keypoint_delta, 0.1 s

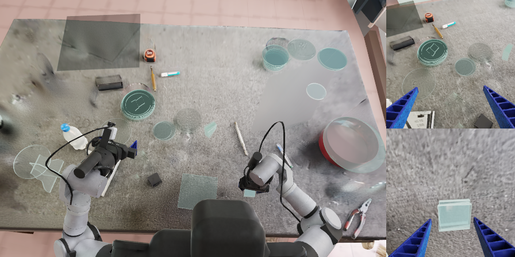R 293 1231 272, -1 100 0, 99 1 -16, 66. L -257 955 415, 22 57 79, 96 3 -28, 103. Camera 1263, 2 90 43, 100 -2 0

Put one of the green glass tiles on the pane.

R502501500506501499498499501
